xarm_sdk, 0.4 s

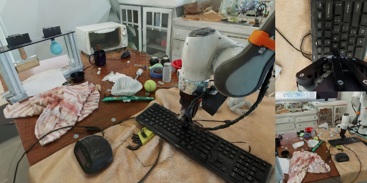R 487 22 50, 4 -4 -100, 20 98 -3, 0. Camera 361 530 509, 46 -72 -52, -85 -53 -3
arm.set_servo_cartesian([486.7, 21.6, 50.1, -178.4, 2.4, 168.6])
arm.set_gripper_position(4)

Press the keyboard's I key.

arm.set_servo_cartesian([485.4, 20.6, 40.5, -177.5, 3.5, 168.4])
arm.set_gripper_position(0)
